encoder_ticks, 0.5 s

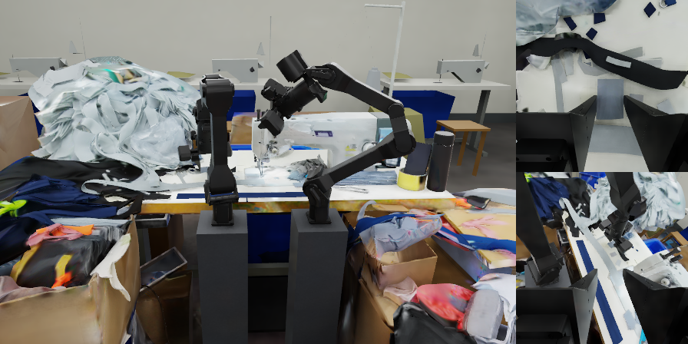R joints 71 35 59 -63 15 -11, 103 18 265, 49 62 -61, 87 -39 30, 34. L joints 13 90 52 -31 -1 -2, 327 218 43, 35 9 -93, 26 -97 0, 32. Camera -944 91 525, 93 -5 -37, -5 -100 1
2851,2447,2723,1326,2219,1926,34,2194,3069,2643,1693,2039,2029,32

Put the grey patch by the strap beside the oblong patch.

2851,2447,2723,1326,2219,1926,33,2202,3061,2616,1713,2040,2042,22
